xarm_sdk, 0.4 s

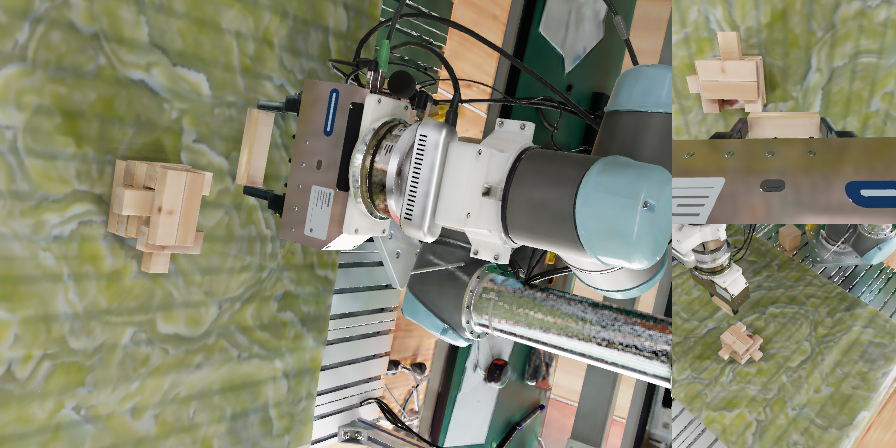R 518 -48 134, 0 0 -100, -1 -100 0, 74. Camera 1069 -63 640, -80 10 -59, -59 -17 79
arm.set_servo_cartesian([518.3, -48.2, 133.8, -179.9, 0.3, -0.7])
arm.set_gripper_position(569)

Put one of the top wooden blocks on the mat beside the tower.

arm.set_servo_cartesian([522.4, -118.2, 41.1, -179.8, 0.4, -0.7])
arm.set_gripper_position(475)
